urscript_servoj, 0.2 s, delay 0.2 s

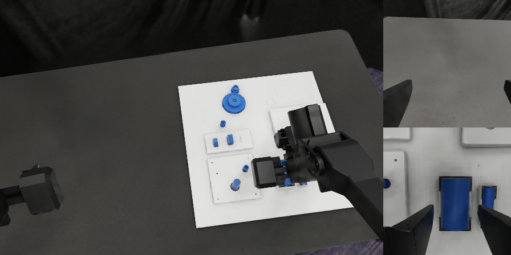R joints -1 90 57 -43 1 4, 316 -259 60, 24 -2 -97, -9 -100 0, 43. L joints 0 71 74 -45 -1 0, 354 253 273, 74 2 -67, 1 -100 -2, 86. Camera 152 -6 757, 41 -8 -91, -22 -98 -1
servoj([-0.0203, 1.5710, 1.0010, -0.7554, 0.0194, 0.0657]) # right
rq_move(127) # right
servoj([0.0027, 1.2382, 1.2947, -0.7879, -0.0170, 0.0064]) # left
rq_move(0) # left

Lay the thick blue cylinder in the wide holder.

servoj([-0.0222, 1.5310, 1.0501, -0.8433, 0.0166, 0.0696]) # right
rq_move(128) # right
